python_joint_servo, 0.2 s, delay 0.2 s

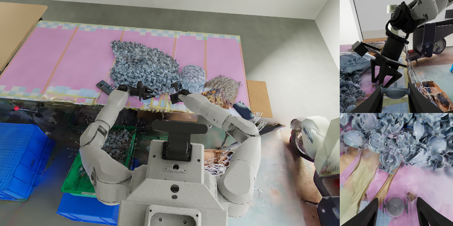R joints -63 -26 82 76 -91 -41 -26, 728 32 9, 47 31 -82, 49 -87 -5, 50. L joints 42 37 -44 -58 52 -15 84, 671 171 115, -5 -100 0, -100 5 -8, 31. Camera -165 14 1214, 54 3 -84, 9 -100 2
right.servo_j([-1.092, -0.449, 1.424, 1.320, -1.591, -0.716, -0.462])
right.gripper.move(0.050)
left.servo_j([0.731, 0.648, -0.771, -1.014, 0.910, -0.257, 1.461])
left.gripper.move(0.031)

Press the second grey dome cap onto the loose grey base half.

right.servo_j([-1.126, -0.454, 1.481, 1.322, -1.619, -0.683, -0.454])
right.gripper.move(0.000)
left.gripper.move(0.000)
